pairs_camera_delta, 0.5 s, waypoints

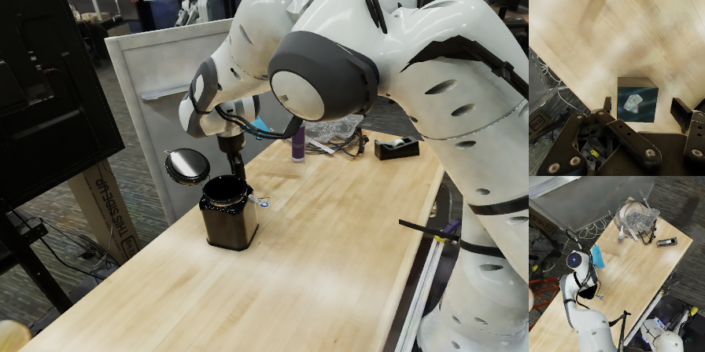R -81 11 933, 8 80 59, 29 55 -79, 75. Camera 599, -6 -81 -58

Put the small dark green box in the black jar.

position x=-3 y=+0 z=+5 rotation rx=-0.4 ry=-0.3 rz=+0.8 grip=-1
